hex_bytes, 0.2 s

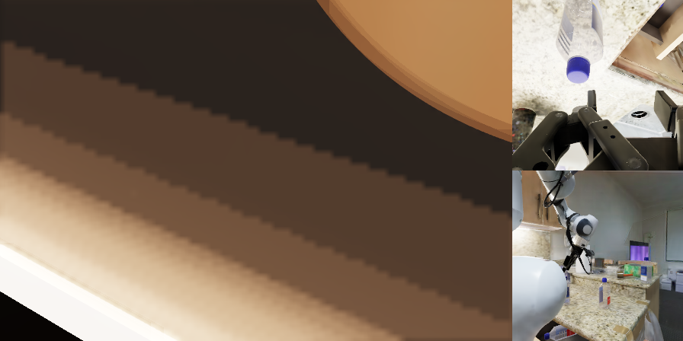R -112 504 698, -3 86 -51, 100 1 -4, 59. Camera 741, 0 63 78, 100 0 0

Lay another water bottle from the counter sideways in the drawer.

8957748547FF6677F64B8
